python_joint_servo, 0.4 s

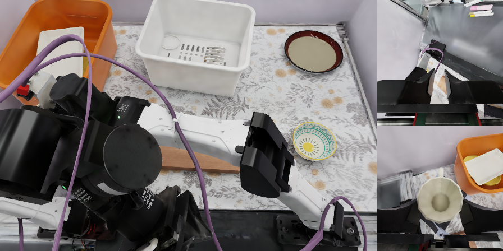R joints 73 133 124 -13 -1 1, 191 334 218, 26 89 -37, 96 -28 -1, 80. L joints -95 69 93 -63 24 62, -69 4 361, -46 -66 -59, -36 75 -56, 26. Camera -118 8 775, 48 2 -88, 3 -100 -1
right.servo_j([1.274, 2.322, 2.162, -0.219, -0.013, 0.011])
right.gripper.move(0.080)
left.servo_j([-1.663, 1.212, 1.623, -1.103, 0.419, 1.086])
left.gripper.move(0.026)

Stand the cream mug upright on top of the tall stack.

right.servo_j([1.276, 2.324, 2.121, -0.147, -0.008, 0.006])
right.gripper.move(0.039)
